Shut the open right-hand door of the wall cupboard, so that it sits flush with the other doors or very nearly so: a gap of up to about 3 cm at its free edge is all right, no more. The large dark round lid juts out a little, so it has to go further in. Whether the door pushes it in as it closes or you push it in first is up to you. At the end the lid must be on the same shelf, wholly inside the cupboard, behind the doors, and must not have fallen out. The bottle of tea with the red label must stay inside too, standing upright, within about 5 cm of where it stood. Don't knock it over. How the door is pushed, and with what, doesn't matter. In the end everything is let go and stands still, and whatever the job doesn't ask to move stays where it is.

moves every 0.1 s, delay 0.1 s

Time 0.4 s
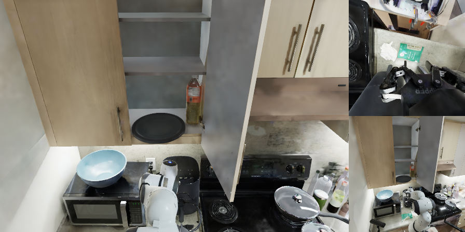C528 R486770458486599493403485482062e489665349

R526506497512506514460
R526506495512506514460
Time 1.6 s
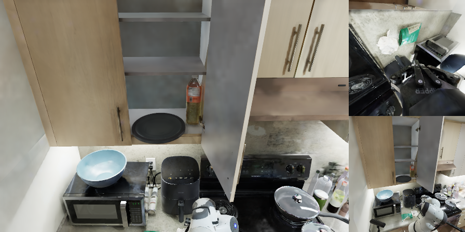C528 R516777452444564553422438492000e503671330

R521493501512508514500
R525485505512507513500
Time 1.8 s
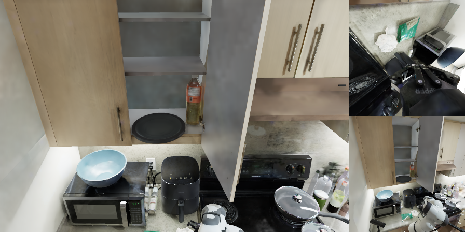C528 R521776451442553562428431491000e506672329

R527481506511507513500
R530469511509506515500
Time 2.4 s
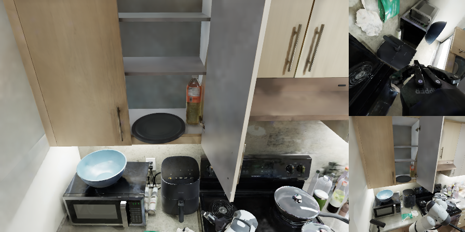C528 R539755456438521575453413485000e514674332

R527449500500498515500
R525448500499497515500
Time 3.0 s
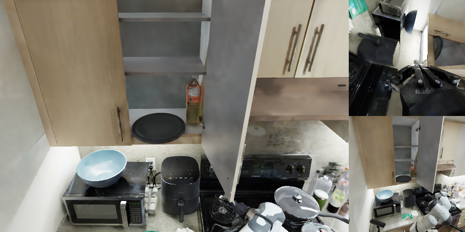C528 R555723455430502572484402488000e520676333

R521446494496496513500
R518445493496496512500e512508495
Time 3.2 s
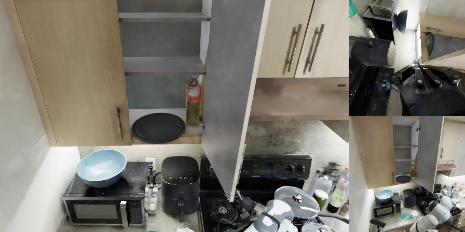C528 R559711454429498570494401491000e522677332

R517445492496495513500
R510445491496495513500
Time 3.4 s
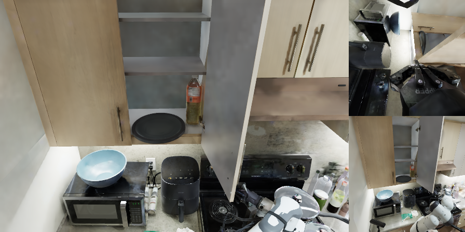C528 R563700453427493568504400494000e524679332

R504444490496494512500
R500468495498496506500
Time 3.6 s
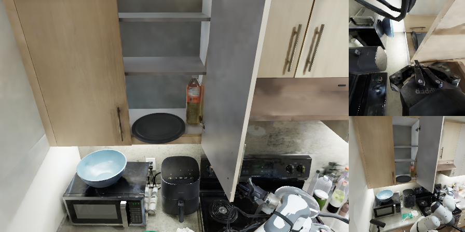C528 R565688451425488565513401497000e525680331

R500491499
R500504501
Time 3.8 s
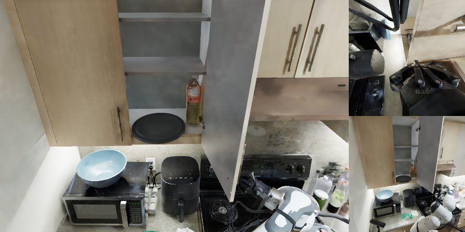C528 R565682450424487564516401499000e525680331

hold
hold
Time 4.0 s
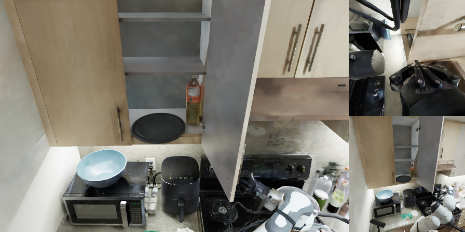C528 R565683450424486564516401498000e526680331

hold
hold
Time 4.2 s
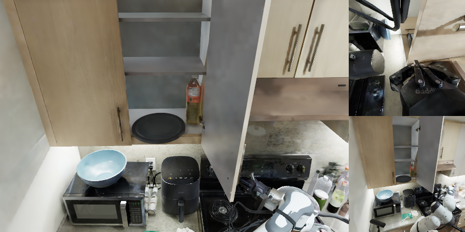C528 R565683450424486564516401498000e526680331

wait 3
R493483496499497505500
R486465492498493509500
R479464491499492508500
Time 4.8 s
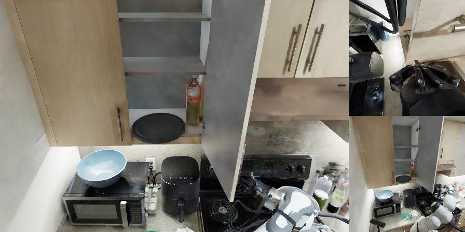C528 R563679449423483561522402500000e526680331

R477475493500493505500
R472487493501492503500
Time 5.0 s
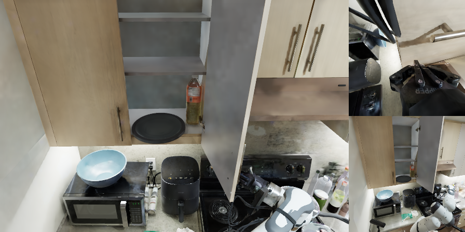C528 R559671447420479556526404502000e525680330

R469492491501492501500
R467496491501493500500
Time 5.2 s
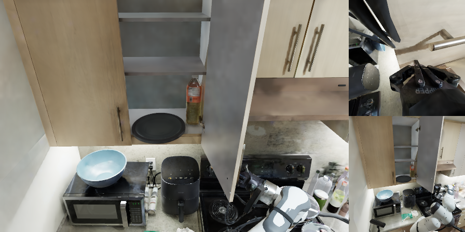C528 R553669446417477551528404503000e524680329

R466498492502494500500
R467500495502494499500e493501489
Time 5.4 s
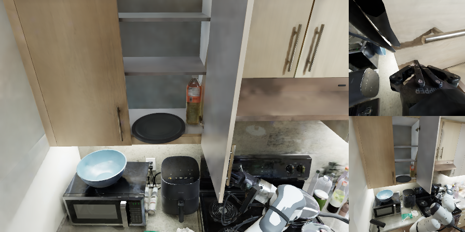C528 R546668444415477547527404503000e522679328

R467500497502494500500
R466500500501496499500
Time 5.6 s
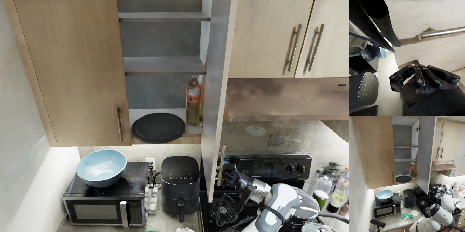C528 R539668443412477542527404503000e520679326

R467501502501497499500
R467500504
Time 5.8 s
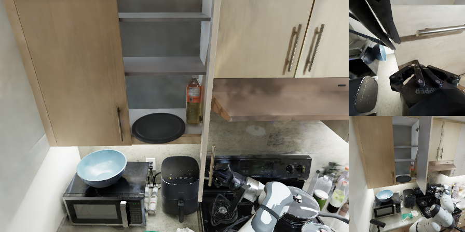C528 R532668444411477539526404503000e519679324

R468500506501499500500
R468500508502500499500
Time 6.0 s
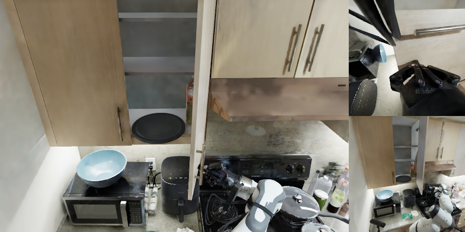C528 R525668445410478538526403503000e517679323

R468500509
R469501512501501499500
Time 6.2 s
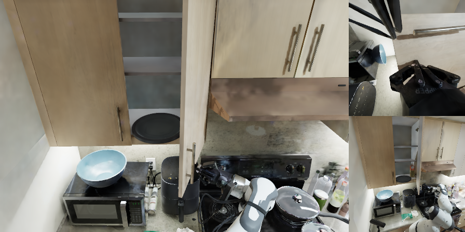C528 R519668446410478537525403502000e515679322

R469501513501502498500
R470500515501503498500
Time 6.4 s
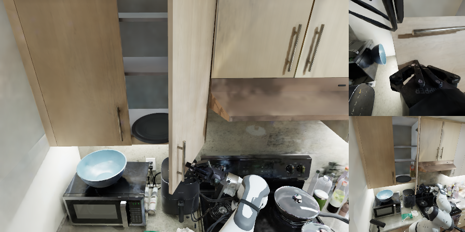C528 R512668449410479537523403501000e513678321

R471500517501504498500
R472501519500505499500
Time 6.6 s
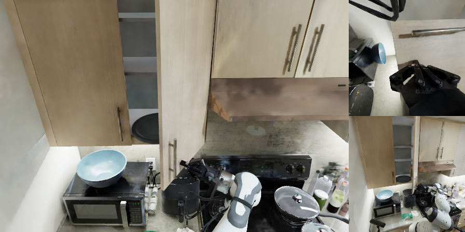C528 R506668452410480539522402500000e511678320

R474501520500505499500
R475501521500506499500
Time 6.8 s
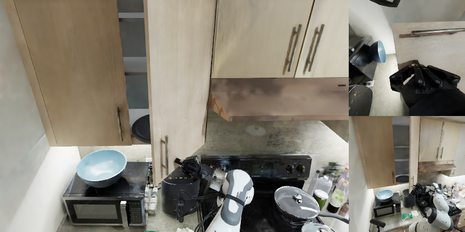C528 R500668456411481542520402499000e509678320

R476501523500506499500
R477501524499507499500
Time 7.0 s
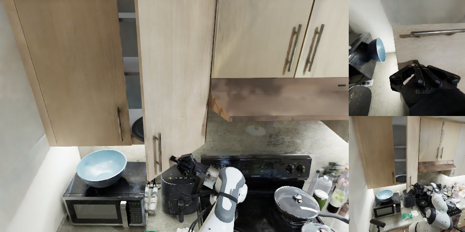C528 R495668461413482546519402498000e508677319

R478501525499506499500
R480501527499507499500
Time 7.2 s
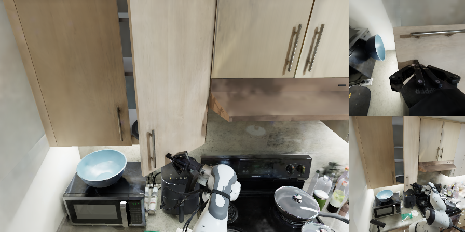C528 R491668466415483550518402498000e506677320

R482501529499507499500
R483501531498508499500
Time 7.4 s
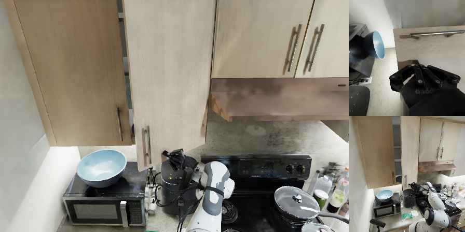C528 R487668471417484554517402498000e505676321

R484501532498508500500
R486501533498509500500
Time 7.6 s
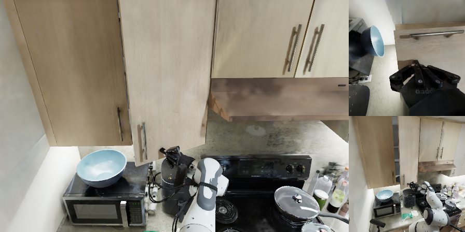C528 R483668477420485558517401498000e504674323

R487502533499509500500
R489502534499509499500
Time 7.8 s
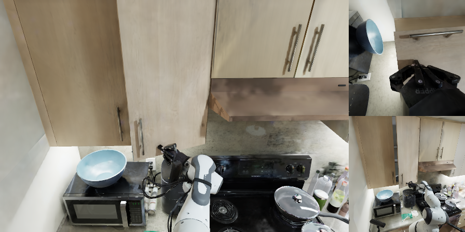C528 R480668483424486564517401498000e502673326

R491501534498509500500
R494500533498509500500
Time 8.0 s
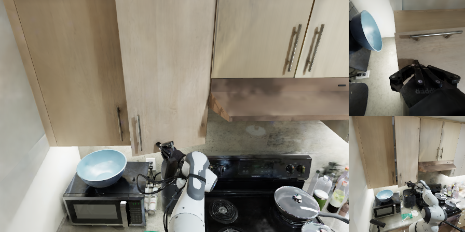C528 R478668490428487568516401498000e501671329

R495500531499509500500
R496501525499507500500
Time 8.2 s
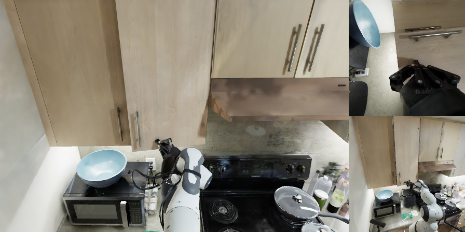C528 R477668496433488573516401498000e500670332

R497502521499505500500
R498502515499504500500
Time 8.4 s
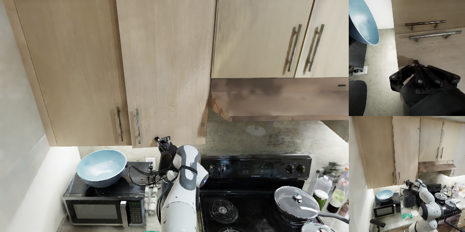C528 R476668501436489576516401498000e499669335

R499502512500503500500
R499502508
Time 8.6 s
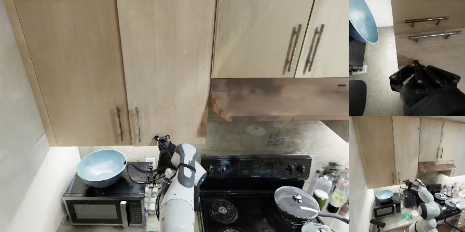C528 R476668503438489578515401498000e498668337

R500502506499501501500
R501501494499501501540
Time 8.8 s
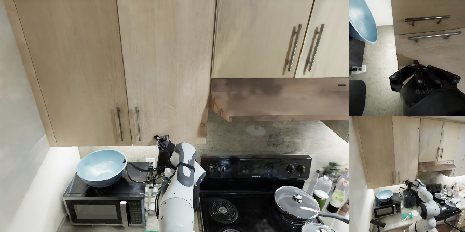C528 R475668504438489578516401498000e498668338

R501498483500501500540
R500484469500500500540
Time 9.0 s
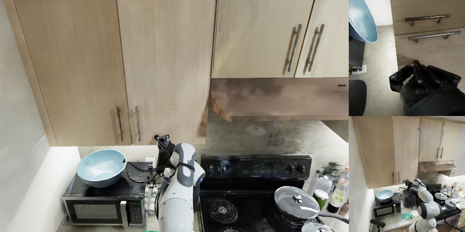C528 R475668503439489578516401498008e498668336

R501473463499500500540
R501467461499501499540
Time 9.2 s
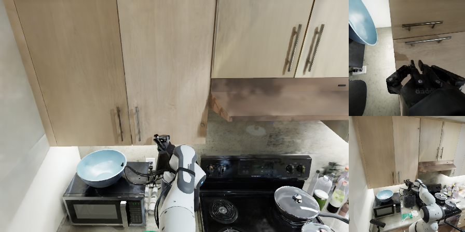C528 R476663495439488578516401497027e499671329

R501470462499501499540
R500486479499500500540
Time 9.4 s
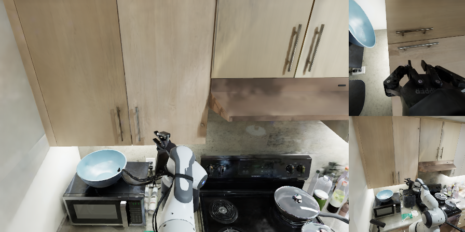C528 R476655487439488579516401497045e499674322

R500500496499500500539
R499509507499500500529
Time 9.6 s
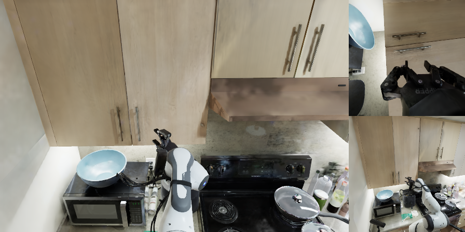C528 R476652482440488579516401497064e499676317

R500502504500500500520
R501499501500500500511
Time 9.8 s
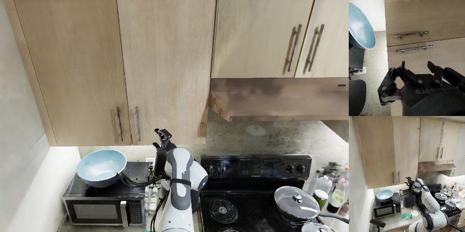C528 R476653484440489579516401498083e499676318

hold
R500502501
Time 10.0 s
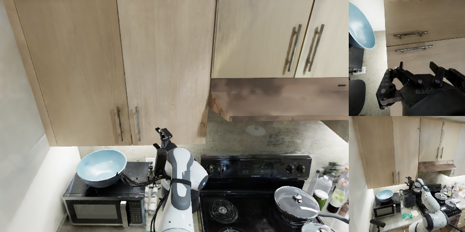C528 R476653484440489579516401498089e499676318

hold
hold
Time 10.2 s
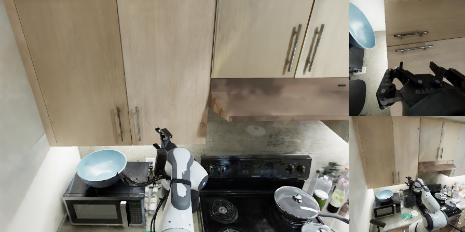C528 R476653484440489579516401498089e499676318

hold
hold
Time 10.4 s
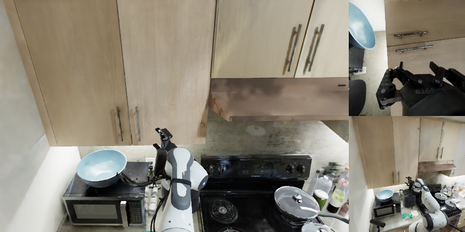C528 R476653484440489579516401498089e499676318

hold
hold
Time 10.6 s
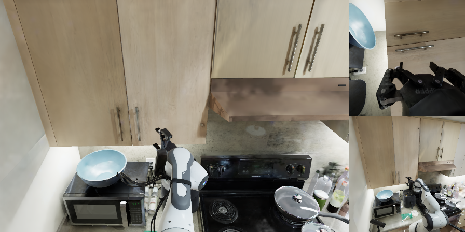C528 R476653484440489579516401498089e499676318

hold
hold
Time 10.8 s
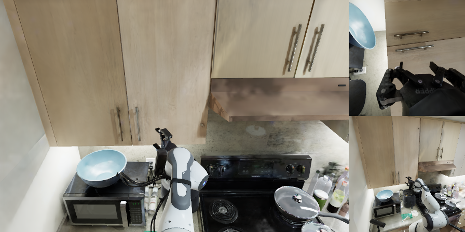C528 R476653484440489579516401498089e499676318

hold
hold
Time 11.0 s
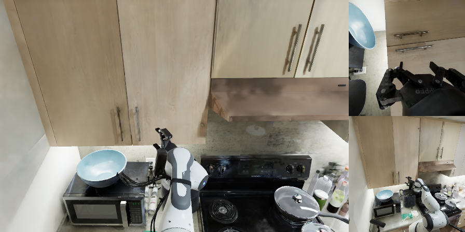C528 R476653484440489579516401498089e499676318

hold
hold
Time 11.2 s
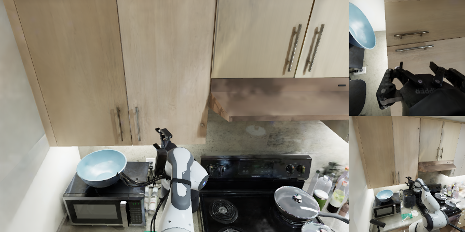C528 R476653484440489579516401498089e499676318

hold
hold
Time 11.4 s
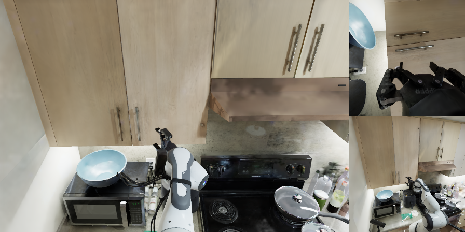C528 R476653484440489579516401498089e499676318

done
